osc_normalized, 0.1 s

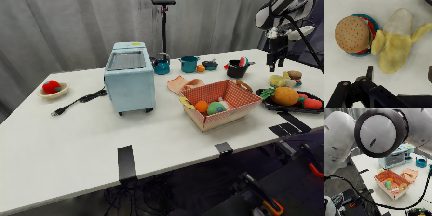R 540 -450 86, -30 -16 -94, -15 98 -12, 82. Camera 147 383 393, 72 -28 -63, -39 -92 -4

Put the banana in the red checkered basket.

[-0.022, -0.013, -0.066, 0.000, 0.000, 0.000, -0.86]
